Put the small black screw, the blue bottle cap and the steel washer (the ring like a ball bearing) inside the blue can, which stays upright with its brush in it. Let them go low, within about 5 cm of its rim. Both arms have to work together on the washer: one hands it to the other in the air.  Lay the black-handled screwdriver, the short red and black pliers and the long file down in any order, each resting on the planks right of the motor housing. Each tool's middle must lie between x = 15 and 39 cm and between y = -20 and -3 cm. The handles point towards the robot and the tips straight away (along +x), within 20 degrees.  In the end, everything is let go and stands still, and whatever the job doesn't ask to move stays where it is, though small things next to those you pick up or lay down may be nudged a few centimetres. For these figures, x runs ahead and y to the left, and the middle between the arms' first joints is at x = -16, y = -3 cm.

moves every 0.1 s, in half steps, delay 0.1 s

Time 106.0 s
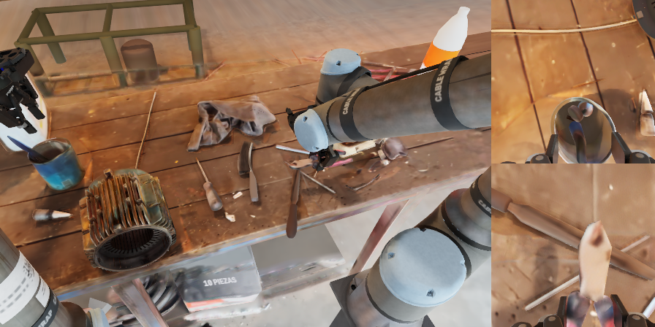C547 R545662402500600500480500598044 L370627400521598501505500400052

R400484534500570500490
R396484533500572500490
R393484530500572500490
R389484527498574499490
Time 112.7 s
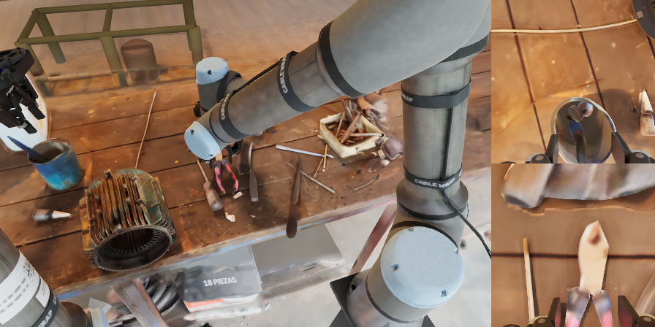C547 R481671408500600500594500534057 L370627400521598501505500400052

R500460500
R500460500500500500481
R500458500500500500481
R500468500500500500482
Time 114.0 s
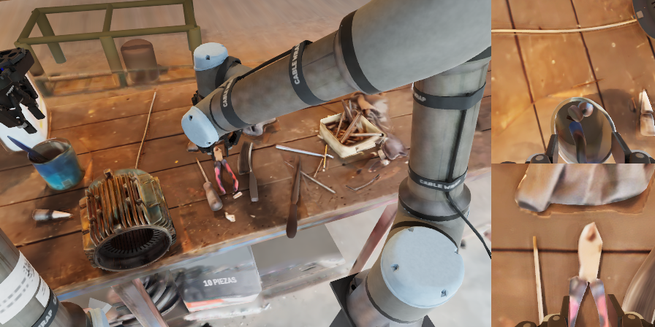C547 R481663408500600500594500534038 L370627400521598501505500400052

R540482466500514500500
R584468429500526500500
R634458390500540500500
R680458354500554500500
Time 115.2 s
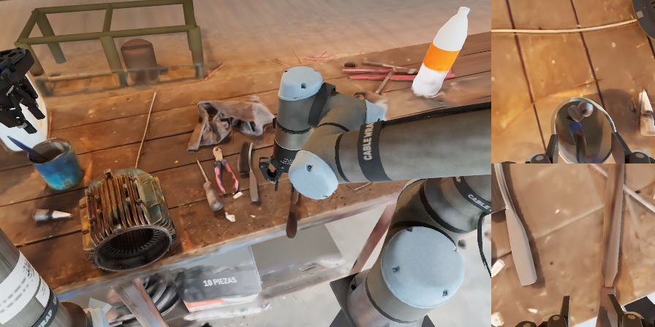C547 R528659372500600500599500486038 L370627400521598501505500400052

R532514478500508500500
R516508488
R508504494
R503504497
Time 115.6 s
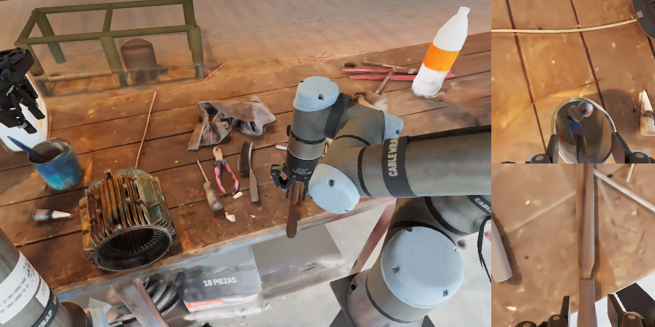C547 R531661369500600500598501482038 L370627400521598501505500400052

hold
hold
hold
hold
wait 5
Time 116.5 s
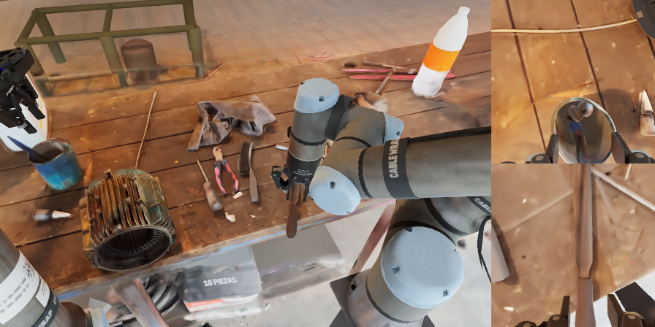C547 R531661369500600500598500482038 L370627400521598501505500400052

R498508499
R499520498
R499530498
R502540494
R502544494
R501546496
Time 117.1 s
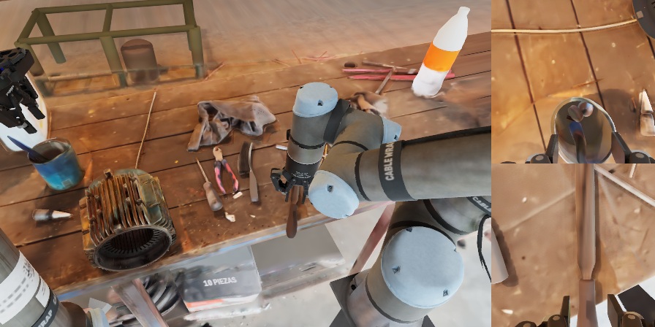C547 R531665369500600500598501482038 L370627400521598501505500400052

R501546496
R501546496
R503536497
R503532497
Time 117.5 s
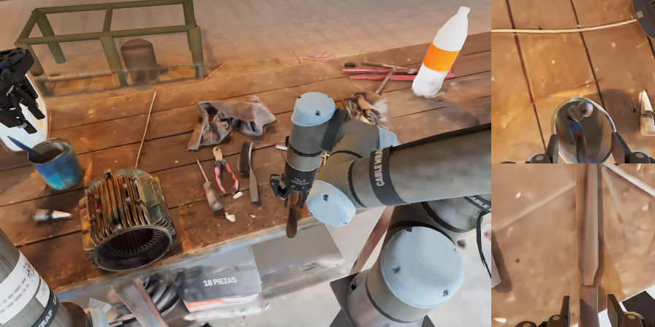C547 R531670369500600500598501482038 L370627400521598501505500400052

R502532499
R502528499
R502526499
R502518499
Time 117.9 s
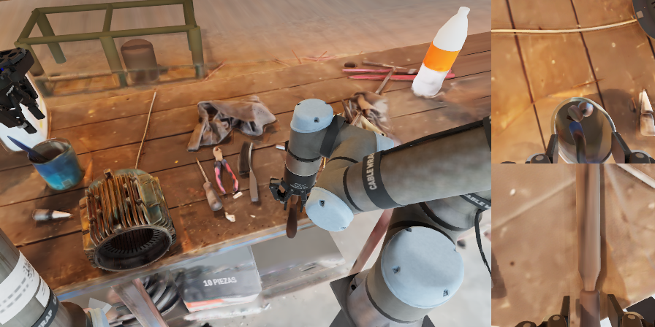C547 R531673369500600500598501482038 L370627400521598501505500400052

R502512499
R502508499
R502504499
R502502499500498500462
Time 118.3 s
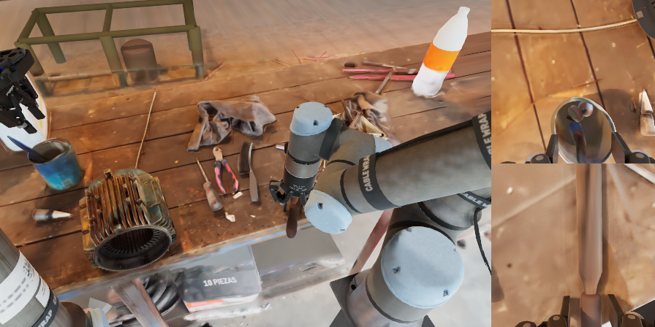C547 R531674369500600500598500482038 L370627400521598501505500400052

R502500499500498500462
R502498499500498500462
hold
R501498498500500500476
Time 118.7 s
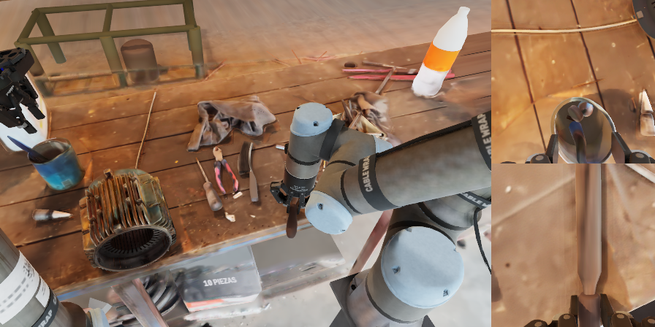C547 R531675368500600500599500483022 L370627400521598501505500400052

R500498500500500500479
R500496500500500500479
R500492500500500500479
R500484500
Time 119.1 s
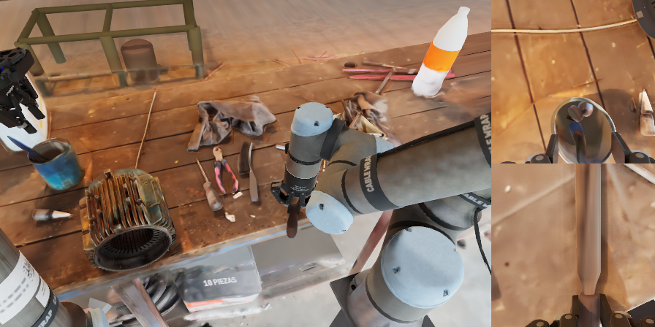C547 R532674368500600500599500483022 L370627400521598501505500400052

R498476501
R496466501
R495462503
R498458501
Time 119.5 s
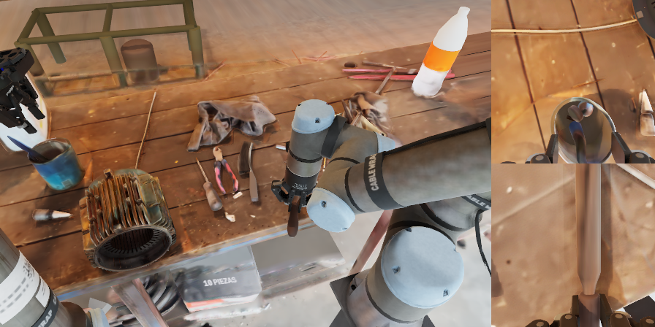C547 R532671368500600500599500483022 L370627400521598501505500400052

R498456501
R498466501
R498476501
R498486501
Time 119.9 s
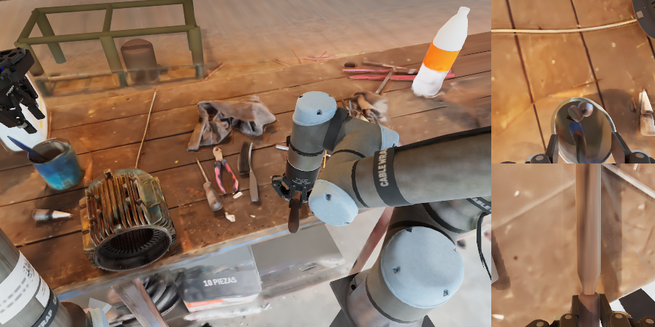C547 R532667368500600500599500483022 L370627400521598501505500400052

R497492503
R497496503
R497498503
R498498501
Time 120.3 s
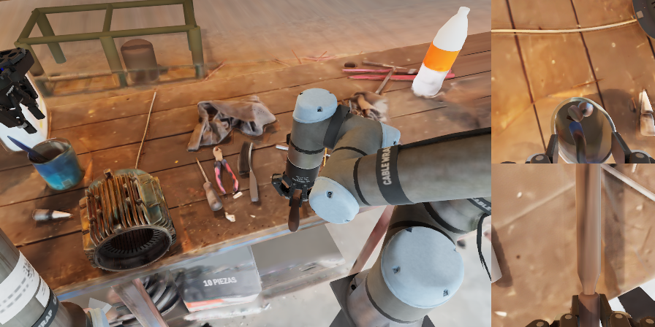C547 R531666368500600500599500483022 L370627400521598501505500400052

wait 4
R468496503500490500490
R386482505500464500490
R273472498500428500490
R288474496500432500490
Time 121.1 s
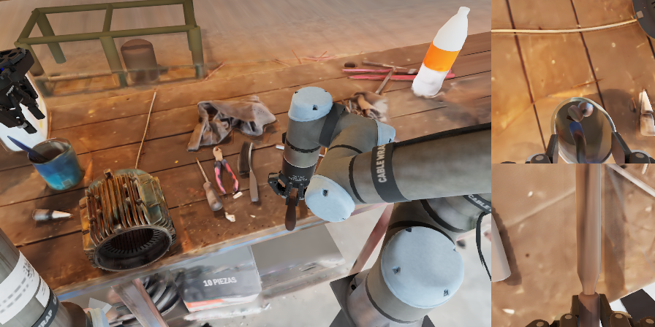C547 R524665369500600500600500491022 L370627400521598501505500400052

R216480471500412500490
R283490470500432500490
R254498444500424500490
R283506438500432500490
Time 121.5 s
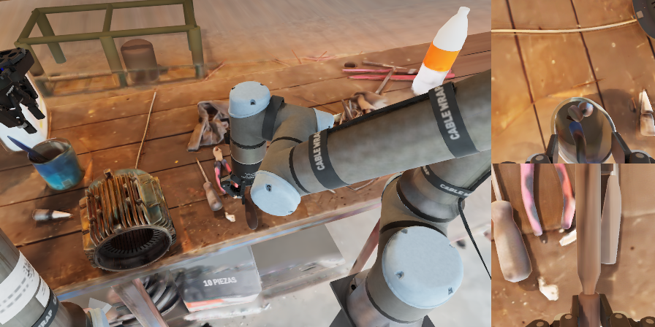C547 R494662367500600500597500523022 L370627400521598501505500400052

R334506448500448500490
R390506463500466500490
R438504477500480500490
R470502489500490500490
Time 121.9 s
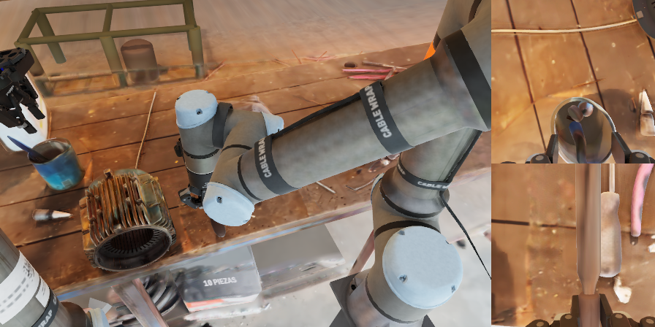C547 R475663361500600500590500543022 L370627400521598501505500400052

R485500493
R492500498
hold
hold
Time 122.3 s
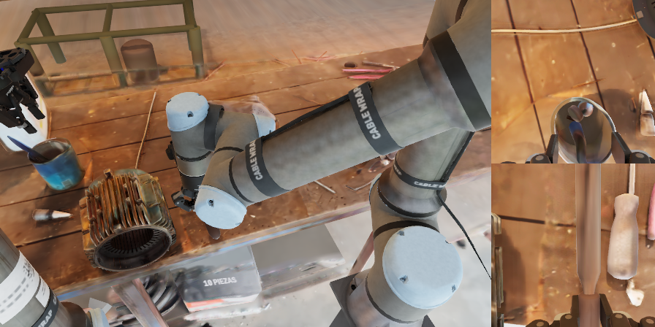C547 R473663360500600500589500545022 L370627400521598501505500400052

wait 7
R502510501
R502520501
R502530501
R502536501
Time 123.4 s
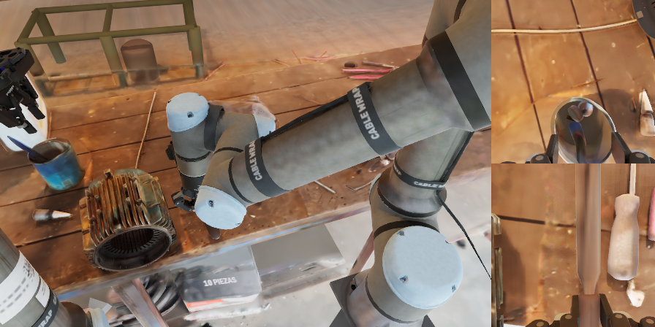C547 R473665360500600500589500545022 L370627400521598501505500400052

R502540501
R500542500
R500540500
R500540500
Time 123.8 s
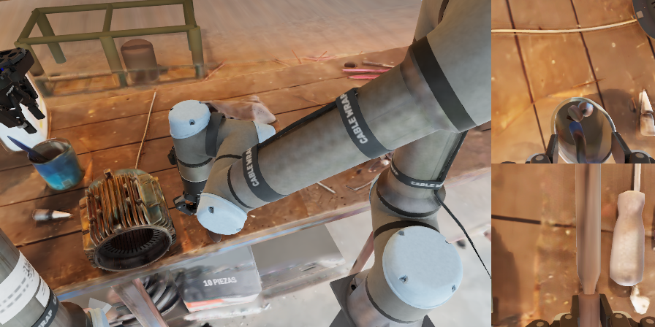C547 R474669360500600500590500545022 L370627400521598501505500400052

R500534500
R500530500
R500524500
R500520500
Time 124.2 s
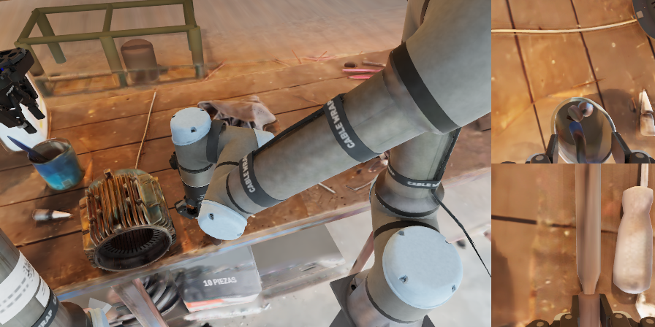C547 R474672360500600500590500544022 L370627400521598501505500400052

R500514500
R500510500
R498506499500500500514
R498504499500500500513
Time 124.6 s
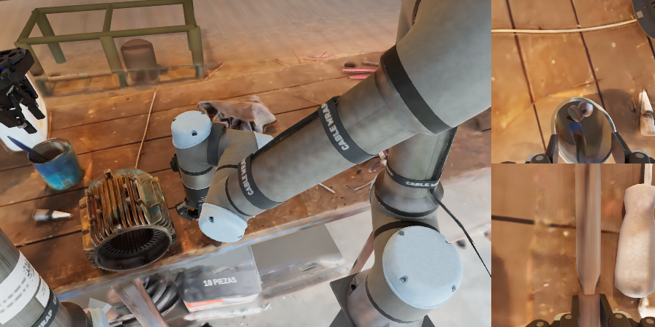C547 R474674361500600500590500544022 L370627400521598501505500400052

R498502499500500500513
R499500498500500500513
R501500498500500500509
hold
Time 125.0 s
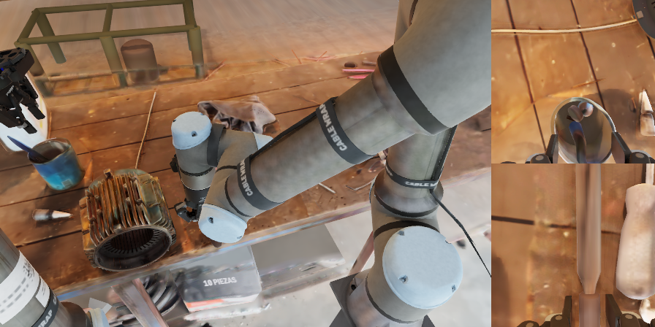C547 R474674361500600500590500544035 L370627400521598501505500400052

R501492498
R500484500
R500472500
R500464500
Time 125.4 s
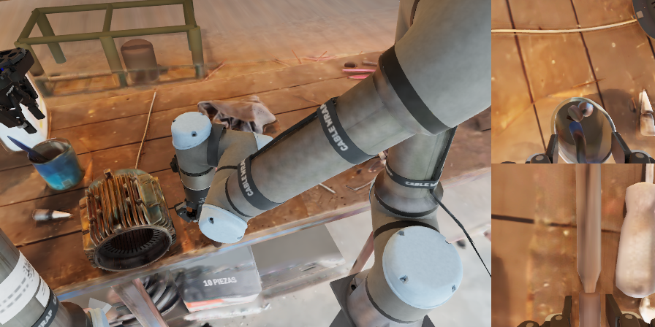C547 R474673360500600500590500544035 L370627400521598501505500400052

R498458501
R498456501
R498454501
R498454501
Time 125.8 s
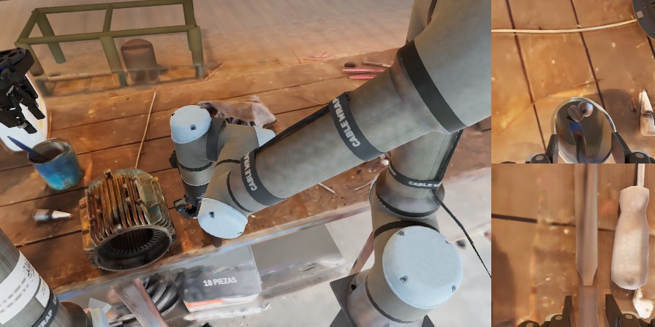C547 R474669360500600500590500544035 L370627400521598501505500400052

R498454501
R498454501
R498454501
R498452501
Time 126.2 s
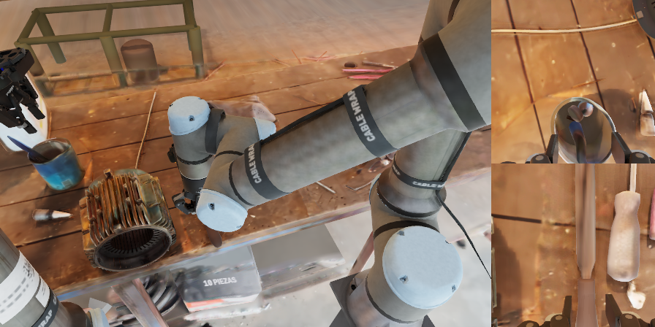C547 R474663360500600500590500544035 L370627400521598501505500400052

R498452501
R498452501
R498464501
R498474501
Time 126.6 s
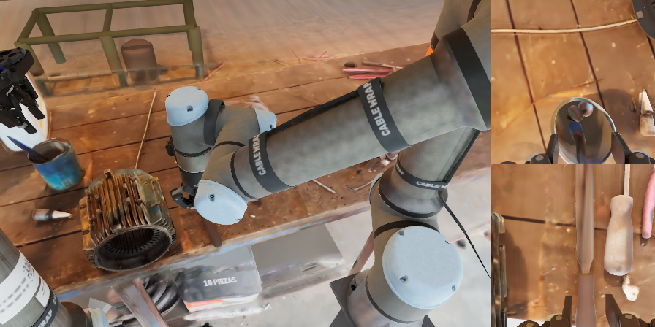C547 R474659360500600500590500544035 L370627400521598501505500400052

R498484501
R499490502
R499492502
R500494500
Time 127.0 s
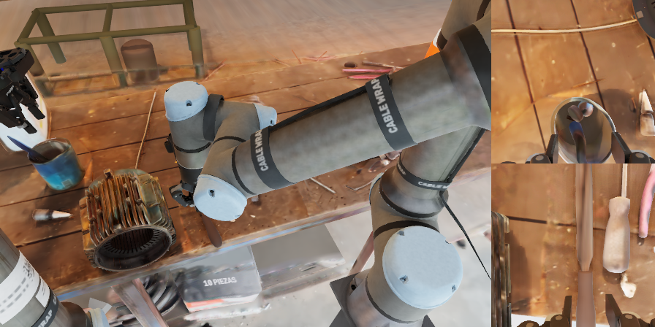C547 R474657360500600500590500544035 L370627400521598501505500400052

R500496500
hold
hold
hold
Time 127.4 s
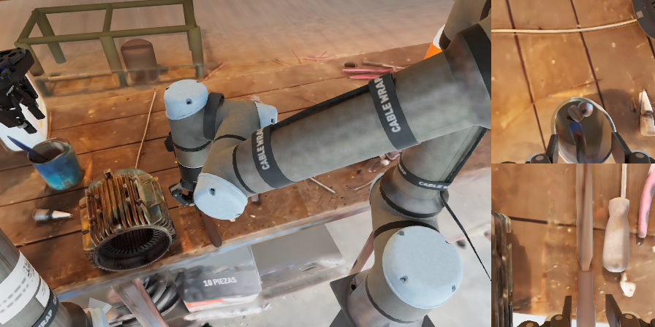C547 R474656360500600500590500544035 L370627400521598501505500400052

hold
hold
hold
hold
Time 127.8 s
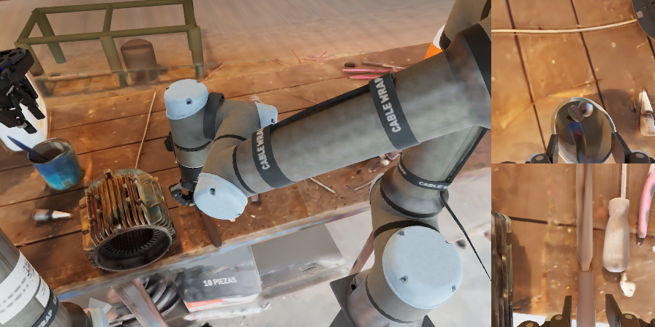C547 R474656360500600500590500544035 L370627400521598501505500400052

hold
hold
hold
hold
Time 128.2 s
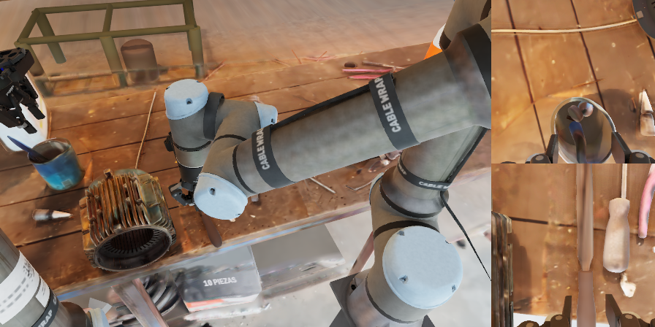C547 R474656360500600500590500544035 L370627400521598501505500400052

hold
hold
hold
hold
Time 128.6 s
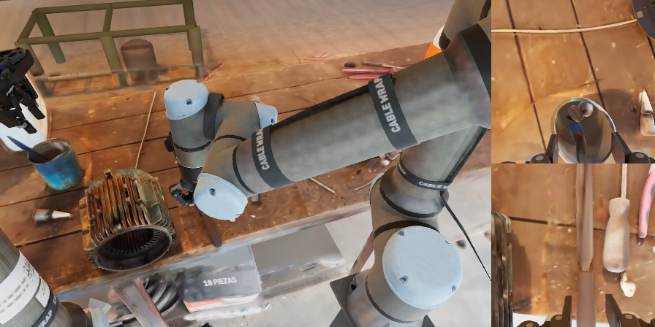C547 R474657360500600500590500544035 L370627400521598501505500400052

done
